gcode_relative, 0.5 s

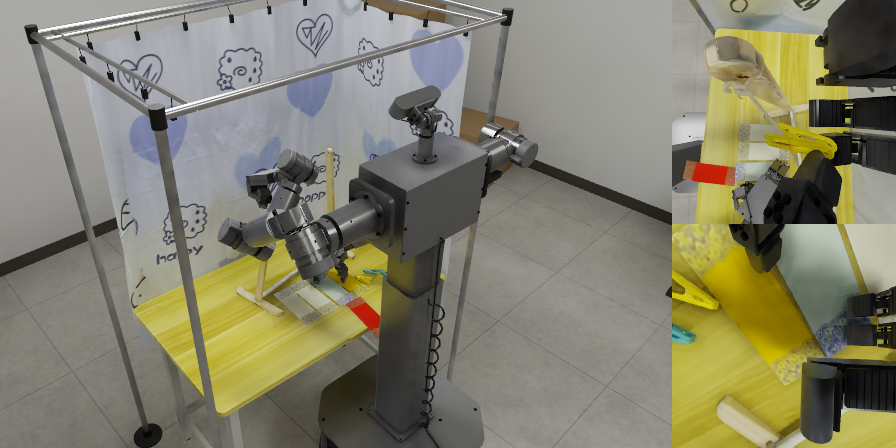R 425 -29 37, -10 -22 -97, -91 -38 18, 84, tips -59 -46 148, -84 -141 146, -60 -161 144, -6 -90 62. L 489 157 403, -30 -16 -94, 81 49 -34, 0, tips -58 103 101, -54 108 108, -26 118 110, -11 105 32. Camera -910 1076 1458, 63 -53 -56, -65 -76 0

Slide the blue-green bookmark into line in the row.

T1 G91 G1 X2.0 Y0.7 Z-0.1 A0.1 B0.3 C-0.1 S86.9
T2 M100 (index) 0.3 -0.9 -0.8
